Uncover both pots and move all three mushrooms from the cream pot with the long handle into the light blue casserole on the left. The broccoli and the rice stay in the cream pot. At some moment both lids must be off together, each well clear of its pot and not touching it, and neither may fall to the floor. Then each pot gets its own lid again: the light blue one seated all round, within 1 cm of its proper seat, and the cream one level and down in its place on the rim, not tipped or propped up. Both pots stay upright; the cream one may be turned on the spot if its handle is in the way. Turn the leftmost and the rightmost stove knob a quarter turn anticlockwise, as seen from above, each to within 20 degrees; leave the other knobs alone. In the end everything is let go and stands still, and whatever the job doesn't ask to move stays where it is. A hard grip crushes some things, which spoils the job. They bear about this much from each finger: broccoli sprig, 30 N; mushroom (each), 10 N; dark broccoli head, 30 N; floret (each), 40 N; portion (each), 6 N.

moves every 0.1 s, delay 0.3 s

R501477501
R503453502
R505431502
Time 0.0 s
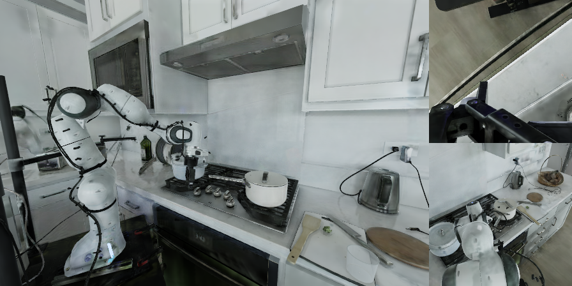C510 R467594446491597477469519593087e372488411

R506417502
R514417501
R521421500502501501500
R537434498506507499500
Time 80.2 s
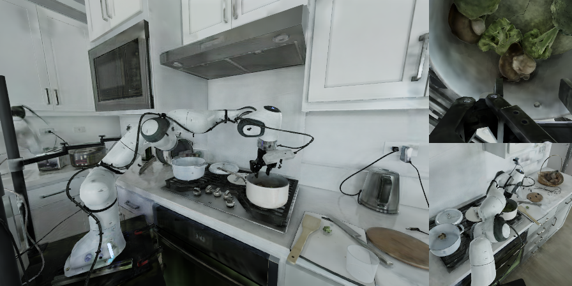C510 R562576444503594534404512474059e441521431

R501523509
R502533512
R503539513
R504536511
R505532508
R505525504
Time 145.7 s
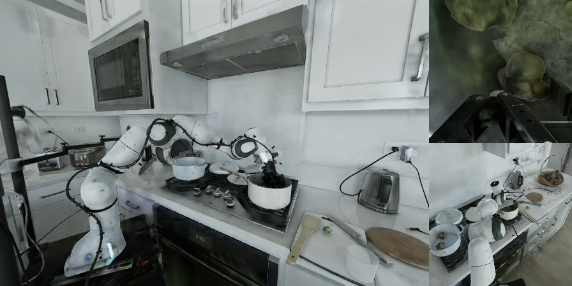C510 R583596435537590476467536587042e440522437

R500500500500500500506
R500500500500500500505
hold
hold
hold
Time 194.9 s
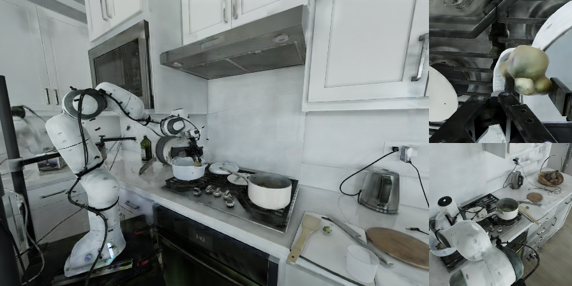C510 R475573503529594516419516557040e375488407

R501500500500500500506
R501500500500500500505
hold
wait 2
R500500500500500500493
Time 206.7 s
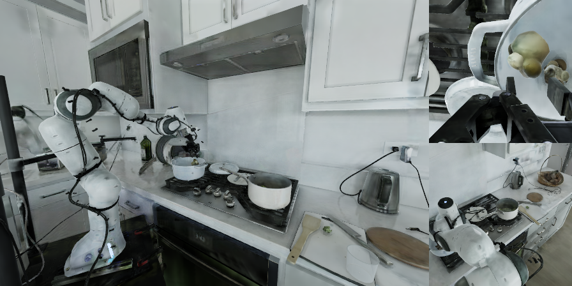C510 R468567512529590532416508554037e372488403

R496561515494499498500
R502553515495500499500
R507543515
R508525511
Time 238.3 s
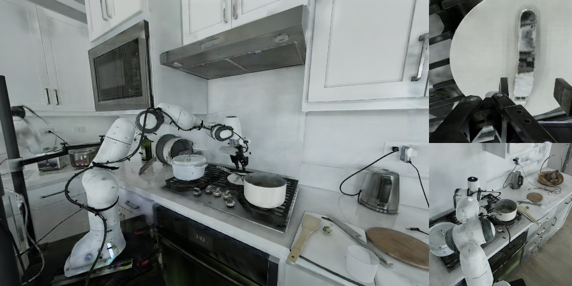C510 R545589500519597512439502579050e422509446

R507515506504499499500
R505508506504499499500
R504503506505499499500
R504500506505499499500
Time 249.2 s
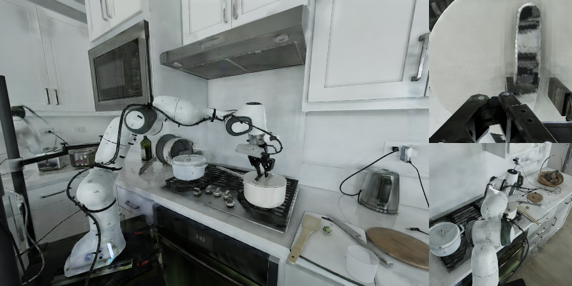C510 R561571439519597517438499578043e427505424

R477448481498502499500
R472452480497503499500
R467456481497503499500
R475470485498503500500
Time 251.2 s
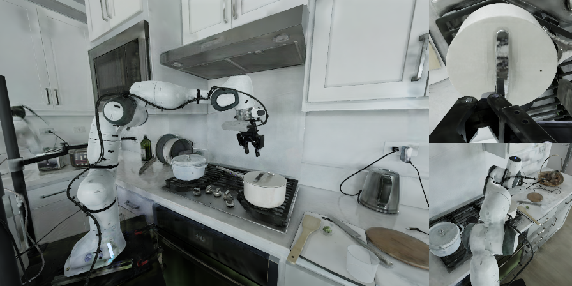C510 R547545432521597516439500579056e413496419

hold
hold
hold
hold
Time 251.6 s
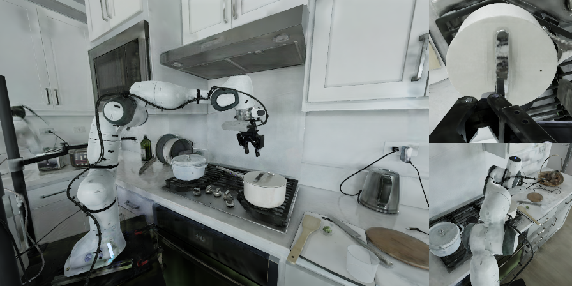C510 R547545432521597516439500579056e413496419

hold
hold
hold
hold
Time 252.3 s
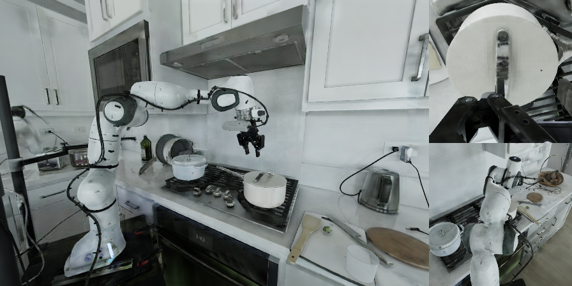C510 R547546432521597515439500579056e413496419

done
